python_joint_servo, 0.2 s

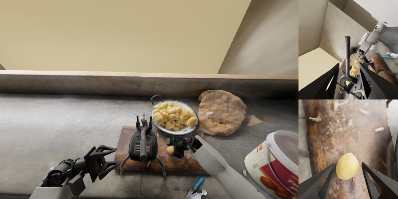R joints -5 -33 28 105 24 -37 64, 481 -112 83, 19 45 -87, 97 -23 9, 71. L joints -28 22 19 -129 27 -41 73, 310 188 404, 16 -97 21, -53 -26 -81, 51. Torso joints -65. Base. Camera 155 62 810, 79 -1 -62, 0 -100 1
right.servo_j([-0.096, -0.576, 0.489, 1.825, 0.427, -0.645, 1.111])
right.gripper.move(0.071)
left.servo_j([-0.480, 0.391, 0.336, -2.255, 0.478, -0.717, 1.281])
left.gripper.move(0.051)
torso.move(-0.065)
base.move(0.000, 0.000, 0.000)

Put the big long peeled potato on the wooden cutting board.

right.servo_j([-0.096, -0.576, 0.487, 1.827, 0.427, -0.645, 1.111])
right.gripper.move(0.072)
left.gripper.move(0.052)
